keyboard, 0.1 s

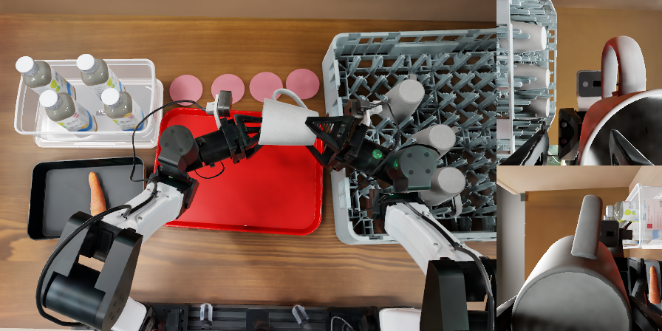R 98 631 218, -91 -7 42, -8 100 -2, 66. L 29 666 235, 94 0 34, -1 -100 4, 41. Camera 880, -2 97 23, 100 2 0

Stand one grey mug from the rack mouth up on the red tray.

R> x41 L> x6
